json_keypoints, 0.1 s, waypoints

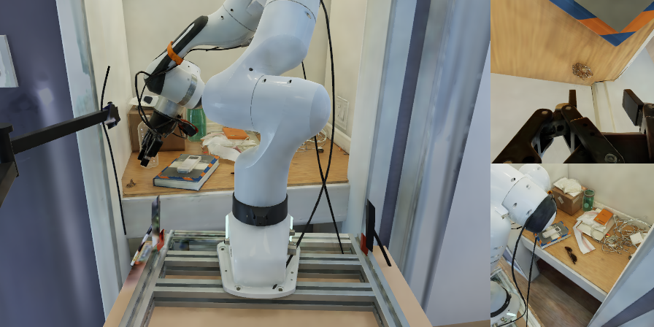R 400 375 87, -23 46 -86, -91 -42 2, 54. Camera -694 19 506, 93 2 -36, 2 -100 0
{"arm": {"points": [426.9, 320.2, 190.0, 433.6, 391.0, 86.4, 366.0, 359.9, 87.5]}}

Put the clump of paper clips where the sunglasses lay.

{"arm": {"points": [435.9, 329.9, 187.9, 443.1, 402.6, 85.7, 375.5, 371.0, 85.6]}}
